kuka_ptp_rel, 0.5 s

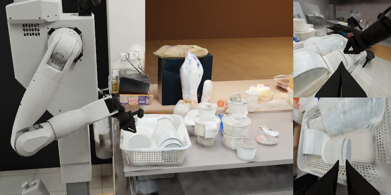R joints 31 -20 18 136 -67 -44 -52, 317 -96 151, 54 26 -80, -11 -92 -37, 18. L joints -23 48 -44 -131 21 5 -11, 268 -5 191, 65 -71 -26, -72 -69 9, 0. Camera 152 -1744 936, 13 93 -34, 99 -14 0

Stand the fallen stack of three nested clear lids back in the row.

R: PTP_REL {A1 4.55, A2 -5.71, A3 -7.43, A4 6.74, A5 -6.28, A6 2.64, A7 2.18}
R: GRIP(17.1)
